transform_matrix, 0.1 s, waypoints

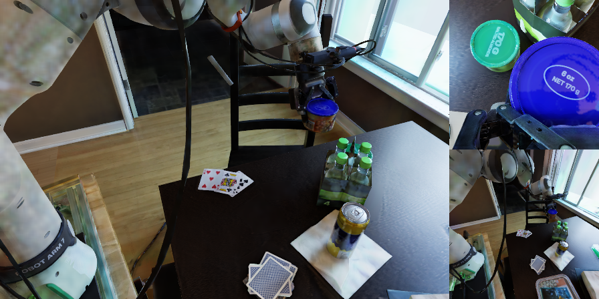R 725 42 154, -3 -49 -87, -99 11 -3, 84. Camera 149 -400 623, 38 66 -65, 85 -53 -3
matrix: -0.113 -0.993 -0.032 0.725 -0.863 0.114 -0.493 0.042 0.493 -0.028 -0.869 0.154; gripper: 0.084

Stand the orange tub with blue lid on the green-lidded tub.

matrix: -0.035 -0.999 -0.025 0.754 -0.863 0.043 -0.504 0.012 0.505 0.004 -0.863 0.164; gripper: 0.070
